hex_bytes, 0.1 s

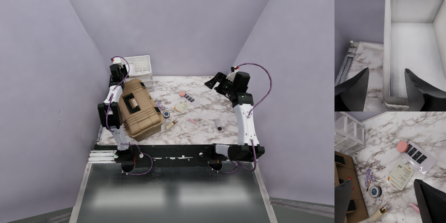R 289 609 537, -32 41 86, 84 54 6, 87. L -348 709 760, -17 23 96, 98 -2 17, 50. Camera 953, 1 87 49, 100 -1 0

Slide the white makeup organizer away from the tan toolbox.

8008008008008008000008058007FE8017EB8016D3
